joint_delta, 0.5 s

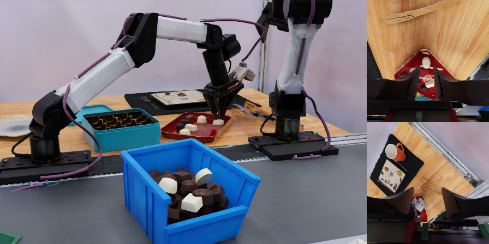R joints -17 65 73 -57 10 31, 266 -401 258, 56 -37 -74, -71 -67 -21, 84. L joints -65 150 142 -62 4 12, 227 -196 44, 7 -34 -94, -98 -21 1, 39. Camera -860 203 354, 93 -24 -29, -25 -97 0

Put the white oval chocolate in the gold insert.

L500486436553499496501
